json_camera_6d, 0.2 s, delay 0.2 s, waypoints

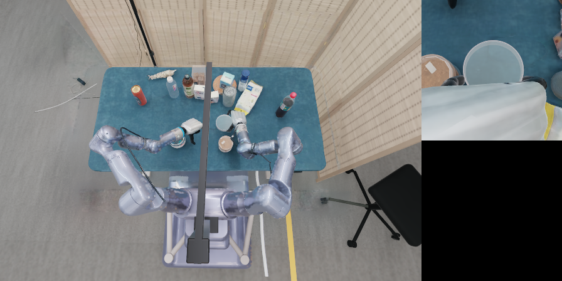R 103 -101 1230, -57 24 79, 3 -95 32, 93, tips -15 77 133, -22 156 138, -27 79 86, -39 82 70, -56 79 65. L -57 -21 1168, 42 63 65, 69 -69 23, 94, tips 14 76 133, 26 158 138, 30 80 88, 41 82 68, 57 79 64. Camera 1213, 0 -31 -95
{"right": {"position": [0.103, -0.101, 1.230], "rotation": [-0.822, -0.207, -0.531, 0.034, -0.948, 0.317], "gripper": 0.093, "thumb": [-0.015, 0.077, 0.133], "index": [-0.022, 0.156, 0.138], "middle": [-0.027, 0.079, 0.086], "ring": [-0.039, 0.082, 0.070], "little": [-0.056, 0.079, 0.065]}, "left": {"position": [-0.057, -0.021, 1.168], "rotation": [-0.594, -0.353, 0.722, 0.688, -0.688, 0.230], "gripper": 0.094, "thumb": [0.014, 0.076, 0.133], "index": [0.026, 0.158, 0.138], "middle": [0.030, 0.080, 0.088], "ring": [0.041, 0.082, 0.068], "little": [0.057, 0.079, 0.064]}}

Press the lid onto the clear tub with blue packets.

{"right": {"position": [0.050, -0.100, 1.197], "rotation": [-0.817, -0.126, -0.563, -0.072, -0.946, 0.316], "gripper": 0.076, "thumb": [-0.015, 0.076, 0.133], "index": [-0.022, 0.156, 0.138], "middle": [-0.027, 0.079, 0.086], "ring": [-0.039, 0.082, 0.070], "little": [-0.056, 0.079, 0.065]}, "left": {"position": [-0.121, -0.025, 1.160], "rotation": [-0.649, -0.297, 0.701, 0.612, -0.751, 0.248], "gripper": 0.101, "thumb": [0.014, 0.077, 0.133], "index": [0.026, 0.157, 0.138], "middle": [0.030, 0.080, 0.088], "ring": [0.041, 0.082, 0.068], "little": [0.057, 0.079, 0.064]}}
